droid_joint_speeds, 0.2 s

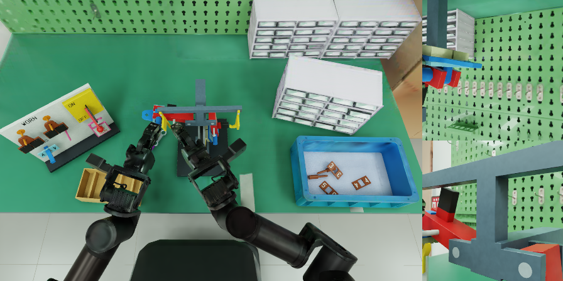R joints -22 -21 60 -116 -111 -31 -20, 493 88 316, 81 58 0, 0 0 -100, 0. L joints 11 28 -16 -129 110 -12 19, 495 151 303, 95 -31 0, 0 -1 100, 15. Camera 138 -19 990, 43 1 -90, 2 -100 0

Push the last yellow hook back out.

[-0.02, 0.09, 0.03, 0.06, 0.05, -0.02, -0.02, 1.00, 0.00, 0.00, 0.00, 0.00, 0.00, 0.00, 0.00, 0.91]
